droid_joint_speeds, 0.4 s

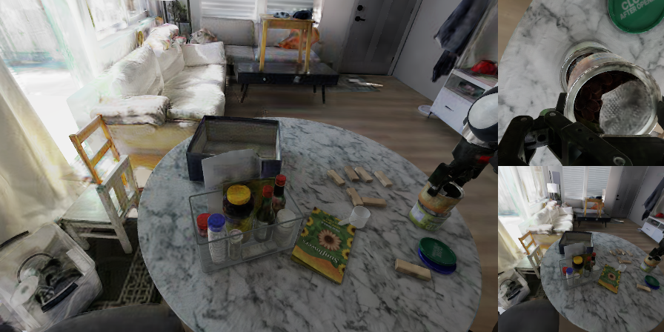R joints -14 8 -23 -137 8 145 -23, 400 -304 124, 0 1 -100, 36 93 1, 84. Camera 374 431 566, 59 -51 -62, -62 -78 5

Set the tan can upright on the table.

[0.16, -0.14, 0.11, -0.12, -0.10, 0.00, 0.35, 0.49]
